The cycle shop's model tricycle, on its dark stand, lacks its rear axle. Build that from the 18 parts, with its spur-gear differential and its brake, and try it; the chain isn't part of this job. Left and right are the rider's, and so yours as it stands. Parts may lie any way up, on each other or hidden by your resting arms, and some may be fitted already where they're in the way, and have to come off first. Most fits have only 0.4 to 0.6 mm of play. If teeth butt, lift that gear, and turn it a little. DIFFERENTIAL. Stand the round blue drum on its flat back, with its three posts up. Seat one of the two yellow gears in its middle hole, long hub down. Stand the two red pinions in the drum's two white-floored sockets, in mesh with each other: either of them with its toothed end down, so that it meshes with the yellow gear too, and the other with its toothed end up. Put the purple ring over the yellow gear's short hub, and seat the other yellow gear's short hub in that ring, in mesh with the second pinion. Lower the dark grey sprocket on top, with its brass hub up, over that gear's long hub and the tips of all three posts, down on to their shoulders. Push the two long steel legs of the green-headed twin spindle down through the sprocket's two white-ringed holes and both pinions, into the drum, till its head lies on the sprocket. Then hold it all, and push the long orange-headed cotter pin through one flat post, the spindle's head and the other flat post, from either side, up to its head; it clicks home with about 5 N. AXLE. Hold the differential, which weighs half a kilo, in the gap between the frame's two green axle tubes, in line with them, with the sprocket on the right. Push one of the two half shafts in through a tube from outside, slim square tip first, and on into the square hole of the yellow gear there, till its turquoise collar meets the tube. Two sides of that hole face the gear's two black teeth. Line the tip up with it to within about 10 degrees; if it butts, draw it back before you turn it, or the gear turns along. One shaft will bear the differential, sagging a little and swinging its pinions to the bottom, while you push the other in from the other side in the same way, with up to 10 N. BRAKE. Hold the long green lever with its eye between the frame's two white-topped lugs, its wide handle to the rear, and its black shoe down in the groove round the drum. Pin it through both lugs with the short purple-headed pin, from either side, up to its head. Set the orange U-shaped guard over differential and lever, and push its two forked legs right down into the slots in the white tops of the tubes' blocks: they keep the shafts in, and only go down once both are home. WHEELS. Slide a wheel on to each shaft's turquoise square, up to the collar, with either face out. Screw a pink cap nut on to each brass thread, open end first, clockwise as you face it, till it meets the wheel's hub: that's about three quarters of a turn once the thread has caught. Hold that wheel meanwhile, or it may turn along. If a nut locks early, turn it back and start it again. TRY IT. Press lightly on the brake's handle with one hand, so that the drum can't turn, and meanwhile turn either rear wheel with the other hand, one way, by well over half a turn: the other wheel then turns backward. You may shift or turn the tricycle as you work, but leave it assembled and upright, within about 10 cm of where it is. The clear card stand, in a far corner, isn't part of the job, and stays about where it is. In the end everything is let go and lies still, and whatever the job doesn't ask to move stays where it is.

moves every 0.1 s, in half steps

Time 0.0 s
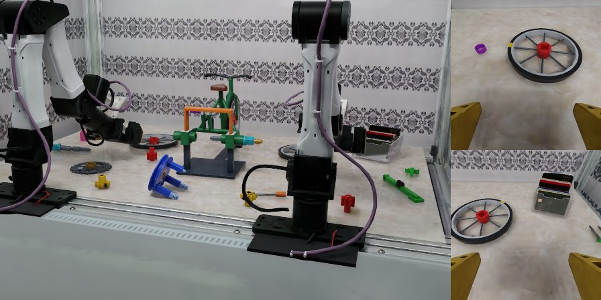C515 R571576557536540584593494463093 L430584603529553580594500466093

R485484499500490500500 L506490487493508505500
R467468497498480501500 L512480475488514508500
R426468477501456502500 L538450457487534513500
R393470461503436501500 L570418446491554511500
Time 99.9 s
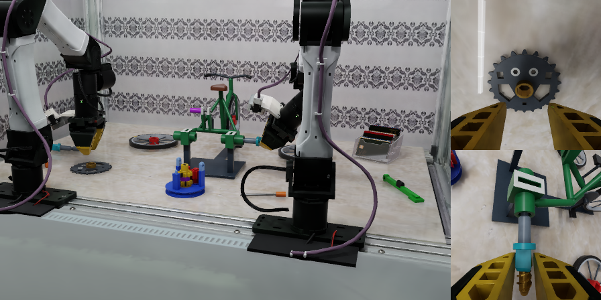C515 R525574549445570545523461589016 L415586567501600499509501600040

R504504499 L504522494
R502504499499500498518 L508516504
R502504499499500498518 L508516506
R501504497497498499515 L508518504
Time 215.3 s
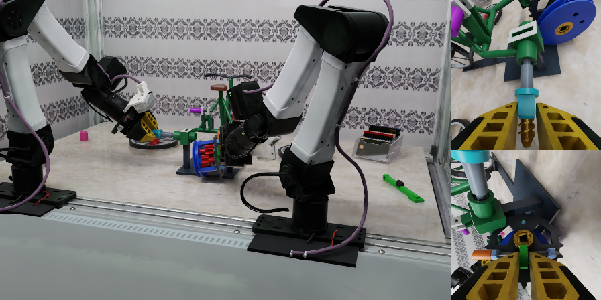C515 R500578538468548582506587452008 L458574567579561508477541412015

R484406539535514534492
R486406539535514532492
R488406538533512533492
R488406538532512531492
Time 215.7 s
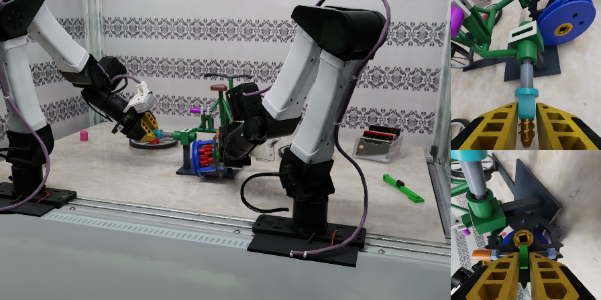C515 R499578538469547583505588452008 L458574567579561508477541412015

R488406538532512531492
R487406536532512531492
R488406538532512531492
R488406538532510531492
R487406536533510529492
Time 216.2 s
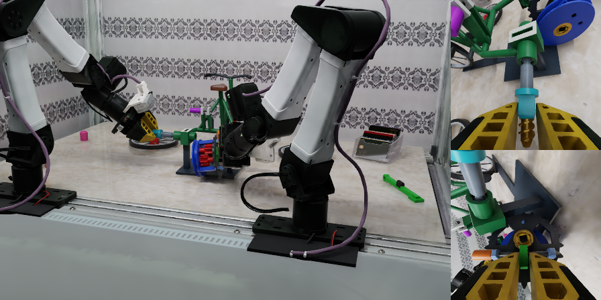C515 R499578538469546583502588452008 L458574567579561508477541412015

R485408535533506527492
R486408534534506524492
R486410534533504522492
R486410534533504522493
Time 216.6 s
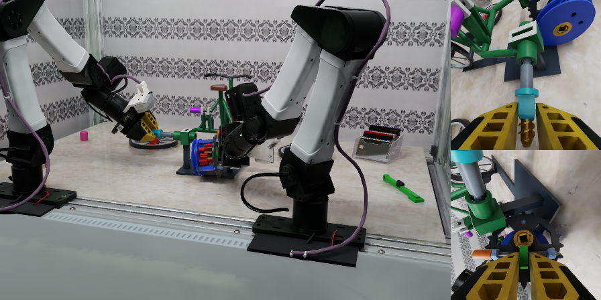C515 R499577538469546583500588452008 L458574567579561508477541412015

R486412534532504520493
R488414532532504520493
R489420529530504519493
R489434523527500516493
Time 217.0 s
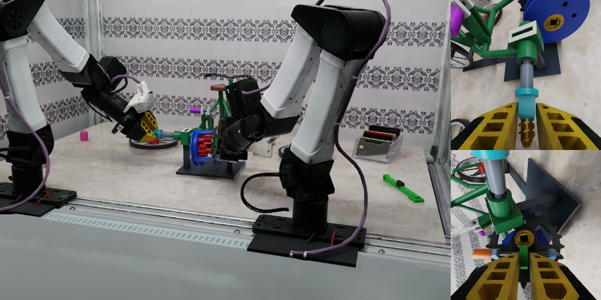C515 R499572541470539587495590458008 L458574567579561508477541412015

R490448514521498512493
R490462508516496509493
R489472504511496507493
R489472504511496507493
R487470506515496506493
R486470507519498506493
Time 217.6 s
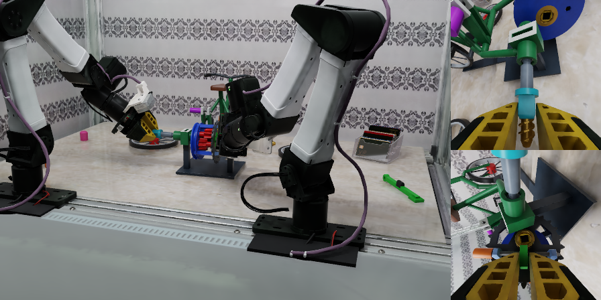C515 R499570542470536589492592461008 L458574567579561508477541412015

R481474507518498504493
R479478507518498504493
R482480504518498502493
R484480501516498503493
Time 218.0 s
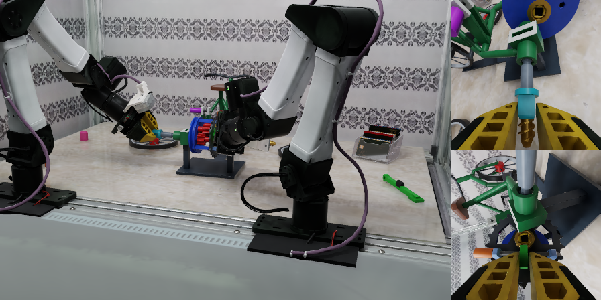C515 R498566544472527592489594468008 L458574567579561508477541412015

R490498495506498500493
R485522488496492495493
R481536483490490491493
R479540482488488489493
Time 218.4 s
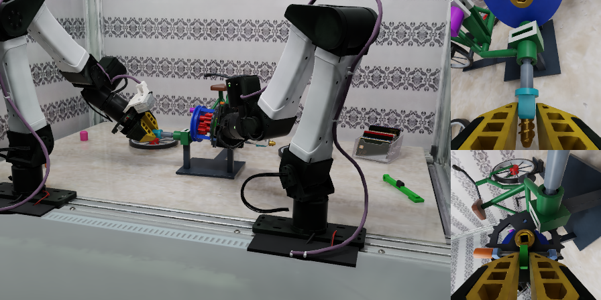C515 R498563545473522594486596474008 L458574567579561508477541412015

R483540482488488489493
R491532486491492493493
R494530489491492493493
R494526489492494494493
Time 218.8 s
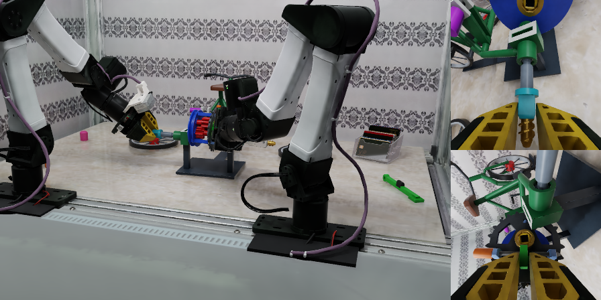C515 R497565545472524593489595472008 L458574567579561508477541412015

R496522489492494496493
R499516492495496498493
R500510494
R499504498
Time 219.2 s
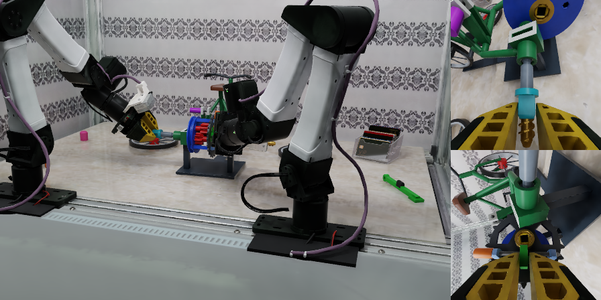C515 R496567543470527591491595469008 L458574567579561508477541412015

hold
R501496502
R501496502
R503498508
R505498513
R506500517
R505494521
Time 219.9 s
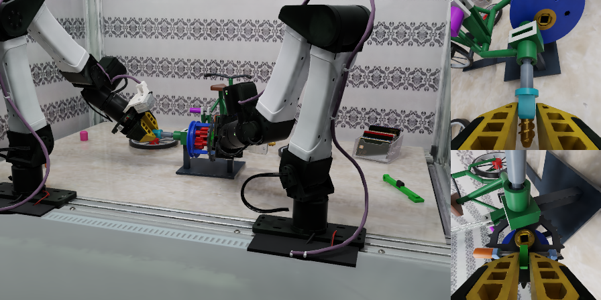C515 R496570543470530590493594466008 L458574567579561508477541412015

R507488525506502504493
R505480528508502506493
R504474530511502507493
R503470533513502508493
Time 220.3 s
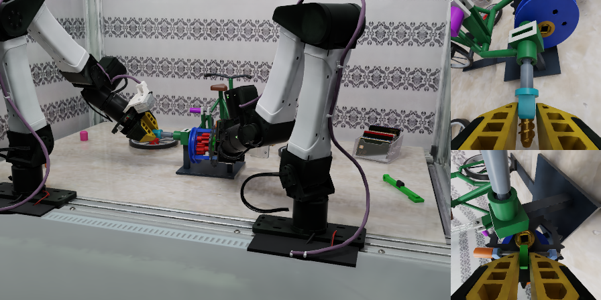C515 R497574544469533589495593463008 L458574567579561508477541412015

R504470535513504508493
R504468537513504508493
R503462533513504508493
R500456532515504507493
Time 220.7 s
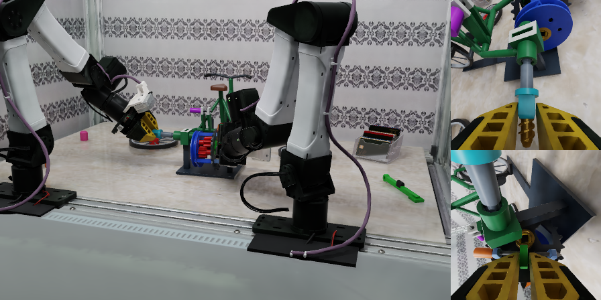C515 R498576546470535589495592462008 L458574567579561508477541412015

R497452528515504507493
R497454528515504507493
R497456527515504507493
R497456527515504507493
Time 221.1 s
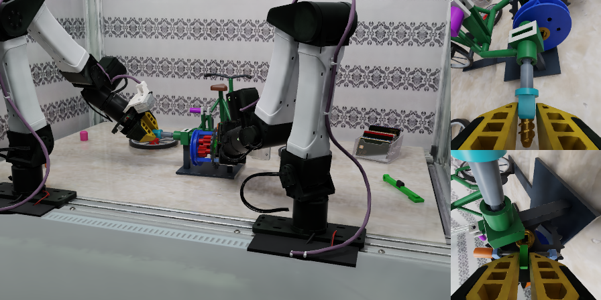C515 R498575546470534589495593463008 L458574567579561508477541412015

R498458524513504508493
R499458522513504508493
R503470514511504507493
R501488502
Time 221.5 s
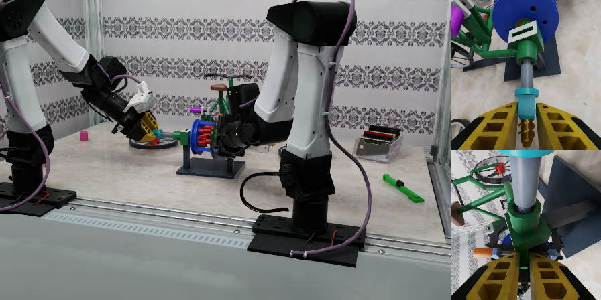C515 R498570550470527592491595469008 L458574567579561508477541412015

hold
R499502496
R499504496
R499504496
R498506494
R497510492
R497510492
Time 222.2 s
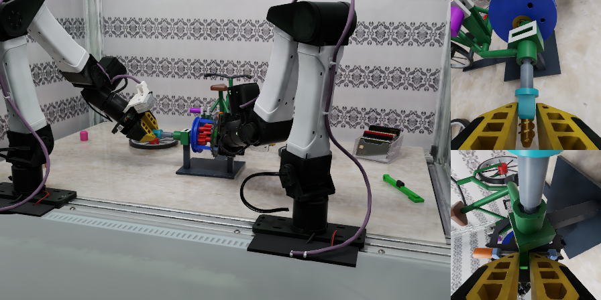C515 R498569550471526592490595470008 L458574567579561508477541412015

R497512491
R497516491
R496518489495498498493
R496518489495496498493
R496518489495496498493
R496518489495496498493
R497518491495496498493
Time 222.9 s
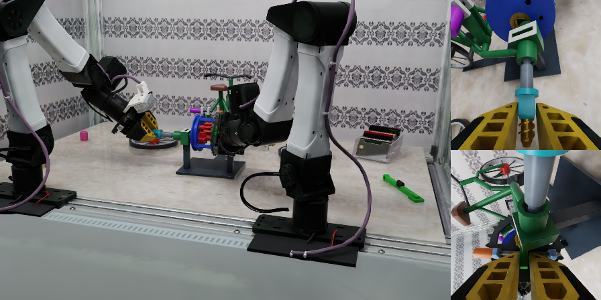C515 R498568550471525592490595471008 L458574567579561508477541412015

R497518491495496498493
R497516492495498498493
R500514494
R501510497
